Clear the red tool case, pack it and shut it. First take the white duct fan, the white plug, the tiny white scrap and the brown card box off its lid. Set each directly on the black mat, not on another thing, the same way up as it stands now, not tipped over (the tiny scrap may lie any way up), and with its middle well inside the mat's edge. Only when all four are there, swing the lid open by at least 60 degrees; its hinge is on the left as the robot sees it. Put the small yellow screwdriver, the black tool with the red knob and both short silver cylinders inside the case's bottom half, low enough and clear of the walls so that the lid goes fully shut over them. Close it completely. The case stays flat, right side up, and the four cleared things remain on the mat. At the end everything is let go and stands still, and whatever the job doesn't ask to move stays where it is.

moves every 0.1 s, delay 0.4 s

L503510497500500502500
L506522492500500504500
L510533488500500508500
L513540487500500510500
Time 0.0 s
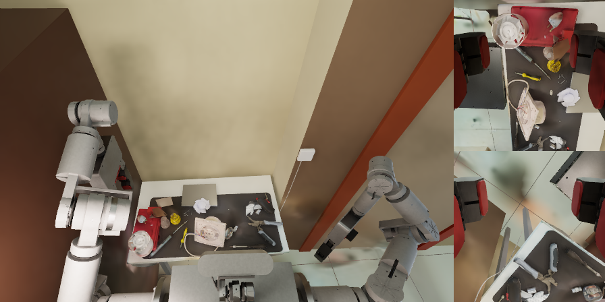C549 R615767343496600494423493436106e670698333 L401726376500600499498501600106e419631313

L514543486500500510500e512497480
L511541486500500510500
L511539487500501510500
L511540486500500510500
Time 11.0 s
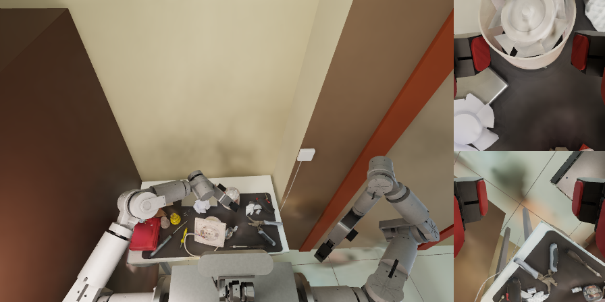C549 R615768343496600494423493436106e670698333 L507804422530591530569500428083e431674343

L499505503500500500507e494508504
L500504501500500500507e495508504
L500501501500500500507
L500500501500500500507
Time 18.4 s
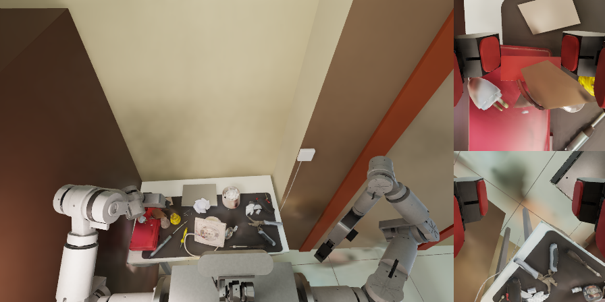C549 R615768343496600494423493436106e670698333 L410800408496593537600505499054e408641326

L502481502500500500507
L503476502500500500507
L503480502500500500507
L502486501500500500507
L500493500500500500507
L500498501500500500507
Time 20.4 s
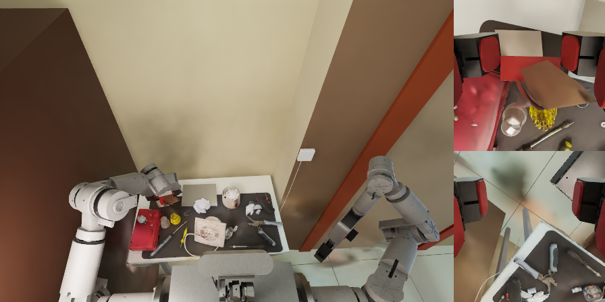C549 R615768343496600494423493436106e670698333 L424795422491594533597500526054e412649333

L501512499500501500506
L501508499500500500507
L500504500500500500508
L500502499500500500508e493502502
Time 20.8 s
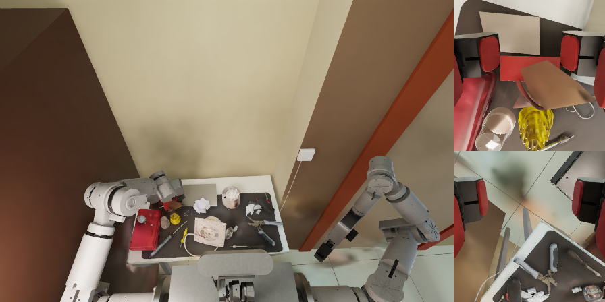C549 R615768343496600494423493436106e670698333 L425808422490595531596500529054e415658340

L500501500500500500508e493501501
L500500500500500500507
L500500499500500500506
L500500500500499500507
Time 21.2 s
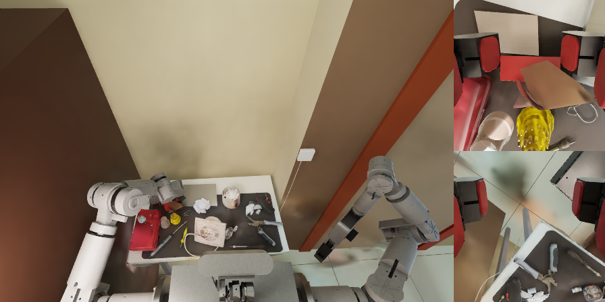C549 R615768343496600494423493436106e670698333 L426810423491594532596500528054e416660340

L500500500500500500508
L500500500500500500508
L500500500500500500507
L500500500500500500505
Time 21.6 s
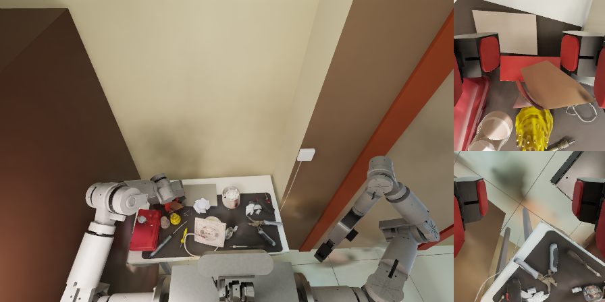C549 R615768343496600494423493436106e670698333 L426810422491594532596500528054e415660341

L500500500500500500506
L500498500500500500540
L500497500500500500540
L500490502500500500531
L501483504500500500519
L502468502500500500507
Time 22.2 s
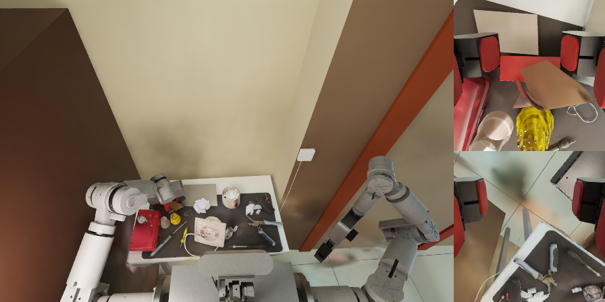C549 R615768343496600494423493436106e670698333 L426810422491594532596500528065e415660341

L503456500e487481488
L493464494500495500500e486483489
L482479488499490500500
L470479479497483499500
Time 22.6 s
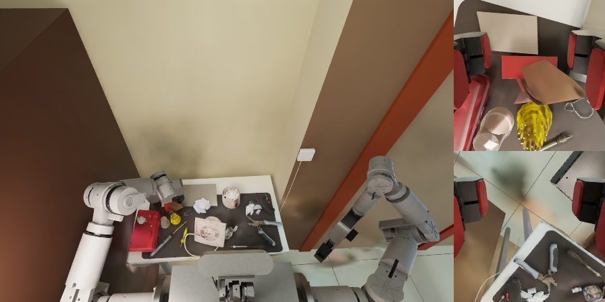C549 R615768343496600494423493436106e670698333 L426806422490595531596500529106e413658339

L463476472496479499500
L459484469497477500500
L459495466497476500500
L460508465497477501500
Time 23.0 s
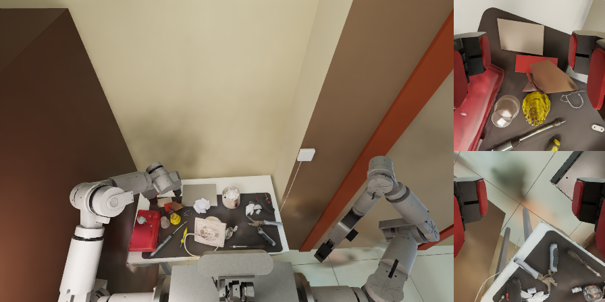C549 R615768343496600494423493436106e670698333 L422793418488595529592500539106e409651335

L461517465498477502500
L471515474499483501500
L480511482499489500500
L490505491499495500500
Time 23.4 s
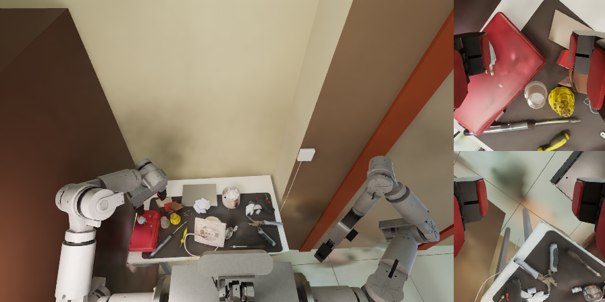C549 R615768343496600494423493436106e670698333 L405788404480596518574502568106e405646330

L497501498
hold
hold
hold
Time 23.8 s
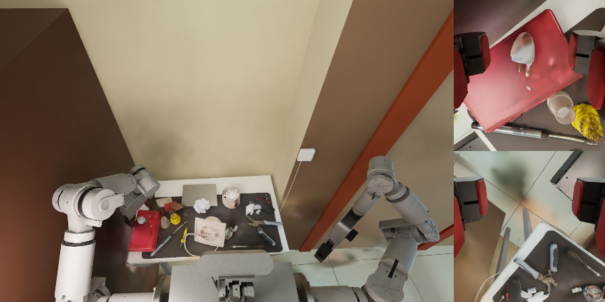C549 R615768343496600494423493436106e670698333 L395793395476596512557504582106e405645329

hold
L500507498500502500495
L499514495500504500495
L500517495500504500493
L499516497500504500493
L499514498500503500493
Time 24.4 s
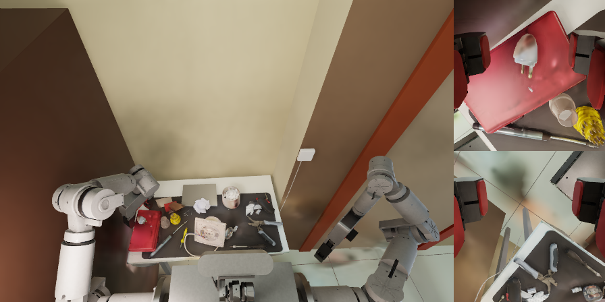C549 R615768343496600494423493436106e670698333 L394794394476596512557504582099e404645330

L500511499500501500493
L500507500500500500493
L500505500500500500493
L500503500500500500493
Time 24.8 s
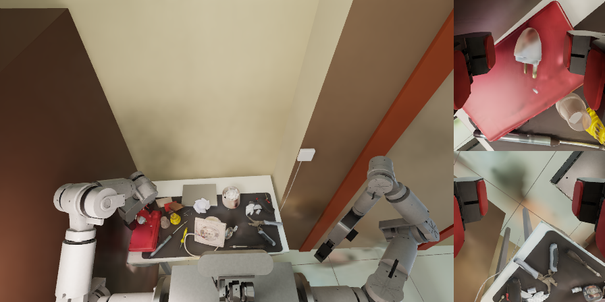C549 R615768343496600494423493436106e670698333 L394800392477596513561504579073e404646331

L500503500500500500493
L500502500500500500493
L500501500500500500493e495501501
L501488498500500500493e493494494
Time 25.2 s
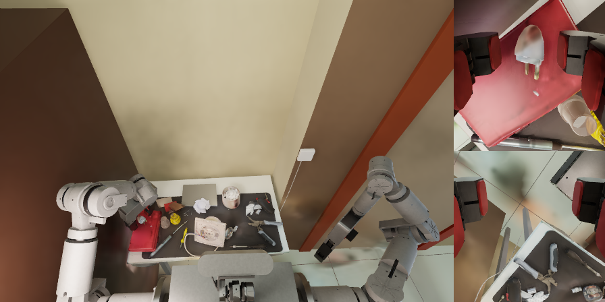C549 R615768343496600494423493436106e670698333 L394803392477596513561504579058e405647332

L503475497500500500493
L503472497500500500493
L504475497500500500495
L502485499500500500495
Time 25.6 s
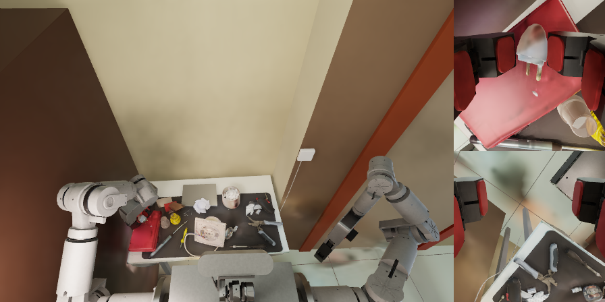C549 R615768343496600494423493436106e670698333 L394803392477596513562505579028e404647332

L500495500
hold
hold
L500500500500500500507
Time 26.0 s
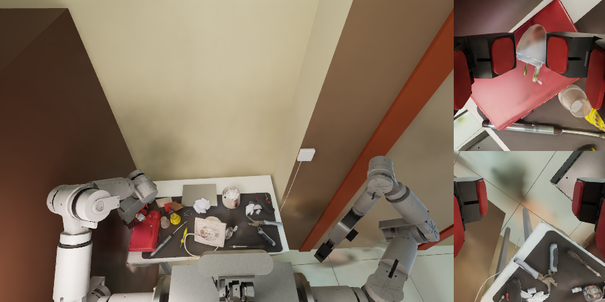C549 R615768343496600494423493436106e670698333 L395794390476596512562505579014e403643327

L510500489500498500505
L520500479501496500500
L533500466501493499500
L540499458500491499500
L544503455500490499500
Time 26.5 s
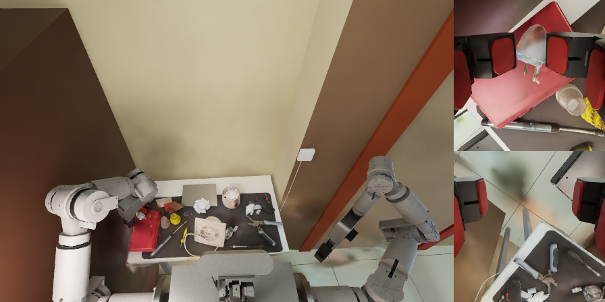C549 R615768343496600494423493436106e670698333 L396793390476596512561505579014e404642326

L544506456500490499500
L546517464500490500500e526507501
L547527471500490500500e528517511
L537533479500493500500
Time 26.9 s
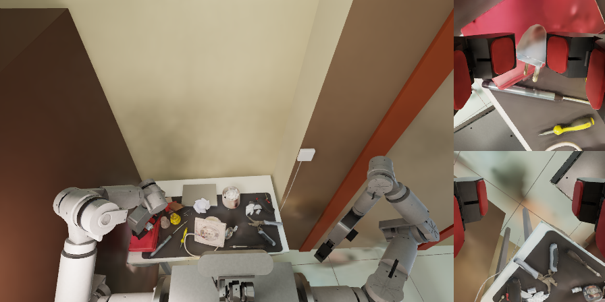C549 R615768343496600494423493436106e670698333 L411793375477597510552504586014e414638321

L527534485500494500500
L515528492500497500500e509519517
L506522496
L502515499
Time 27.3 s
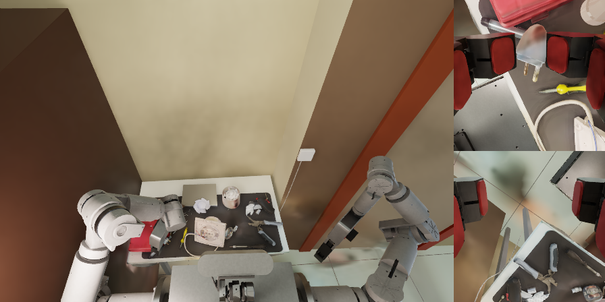C549 R615768343496600494423493436106e670698333 L430802362476597507539503592014e426641321

L501511500e494510512
L500506500e492506509
hold
hold
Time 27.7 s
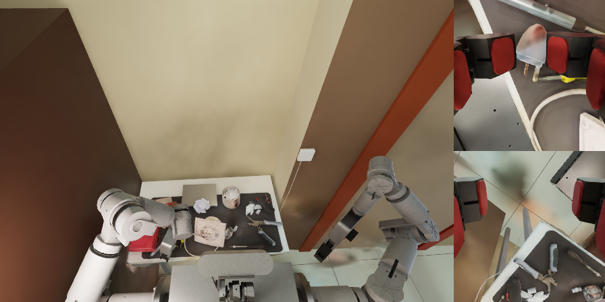C549 R615768343496600494423493436106e670698333 L436812359476597506535503594013e432648327

hold
hold
L500499500500500500540
L500498500500500500540
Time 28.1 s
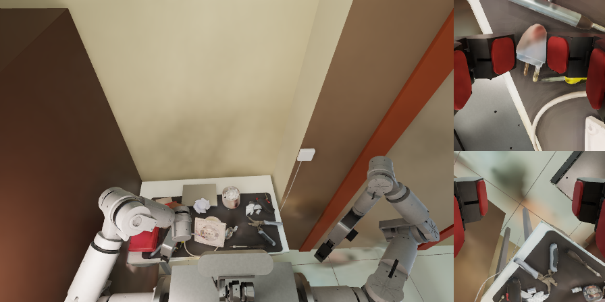C549 R615768343496600494423493436106e670698333 L436815359476597506535503594013e431650330

L499492498500500500540
L498485496500500500540e483493500
L495470491500500500540e475483492
L493458489500500500523
L483468497500496500508
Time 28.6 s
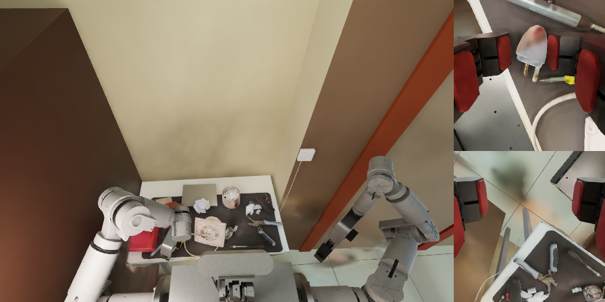C549 R615768343496600494423493436106e670698333 L436814359476597506535503594056e429650329

L473484506500493501500
L458487514500490503500
L449485518499488503500
L450490529499486504500
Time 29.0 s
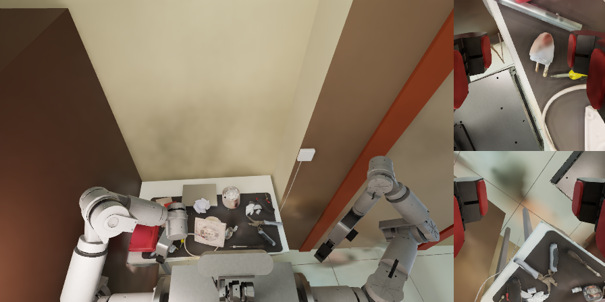C549 R615768343496600494423493436106e670698333 L434801355476597506534503594106e421643325

L456498537499486504500
L463504542500487504500
L469508545500487504500
L477507535499490503500
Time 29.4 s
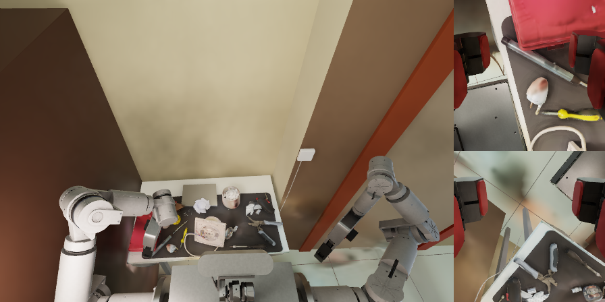C549 R615768343496600494423493436106e670698333 L415795361471596501519505598106e411642326

L484505523499493502500
L492503509499497501500
L498502502
hold
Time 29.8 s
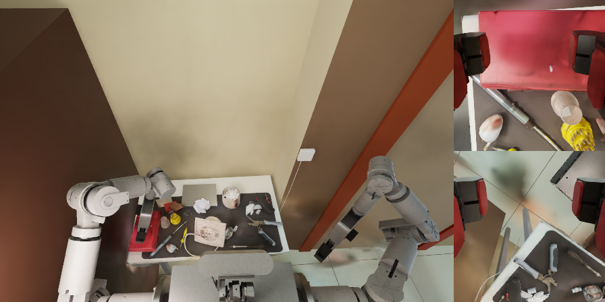C549 R615768343496600494423493436106e670698333 L400796379467594495500505600106e408652335

hold
hold
hold
L501501501500505499460
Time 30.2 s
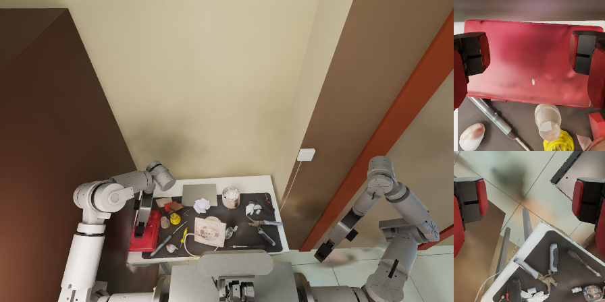C549 R615768343496600494423493436106e670698333 L396797383466594493495506600106e407658339

L502503502500510498460
L503506504500515498460
L503507505500519497460
L504509505499521497496
L504510506499521497472
L504512505499519497500
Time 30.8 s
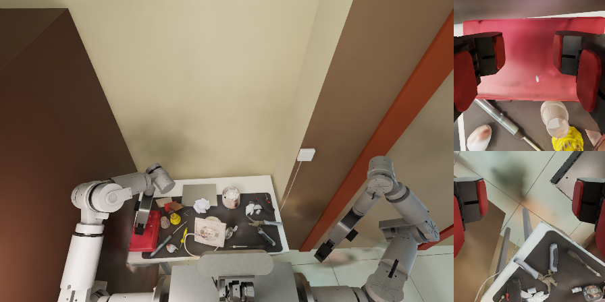C549 R615768343496600494423493436106e670698333 L397799383467594496506507600041e406656338

L503512505500516497500
L502511504500511498500e499498499
L502510503500508499499e503499500
L502508501500505499499
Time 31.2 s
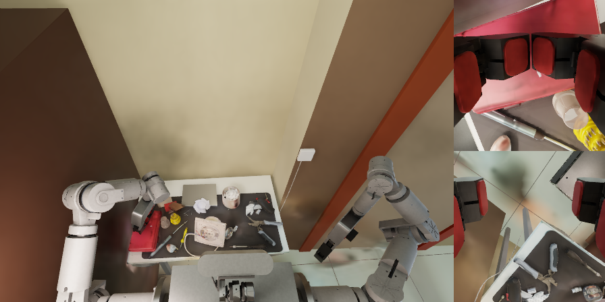C549 R615768343496600494423493436106e670698333 L399803385471596504535507593002e402654336

L501507500
L500504501
hold
hold
